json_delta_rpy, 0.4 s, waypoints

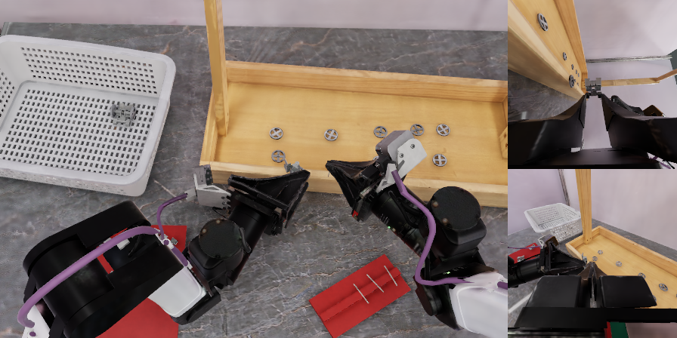R 352 -110 158, 74 67 -1, 67 -74 0, 0. L 355 -59 98, 89 -45 -1, 1 0 100, 31. Camera -23 -3 841, 47 2 -88, 3 -100 0

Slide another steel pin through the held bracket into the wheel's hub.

{"right": {"position": {"x": -0.4, "y": -1.2, "z": 1.2}, "rotation": {"roll": -0.2, "pitch": -0.2, "yaw": -0.3}}, "left": {"position": {"x": 6.2, "y": -2.6, "z": -4.7}, "rotation": {"roll": 0.4, "pitch": -0.2, "yaw": 0.5}, "grip": 0.00}}
